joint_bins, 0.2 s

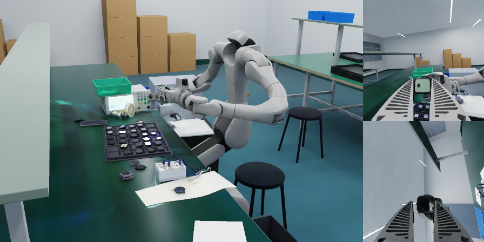R joints -93 -43 -7 -99 138 -60 20, 426 -37 296, 35 85 40, -2 43 -90, 51. L joints 89 64 5 -120 -60 1 -50, 427 16 325, 20 -98 1, -98 -20 -8, 40. Camera 953 1751 806, -32 -88 -34, -94 34 0

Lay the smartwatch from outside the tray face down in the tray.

131 126 120 117 134 142 122 107 128 128 128 128 128 128 128 57
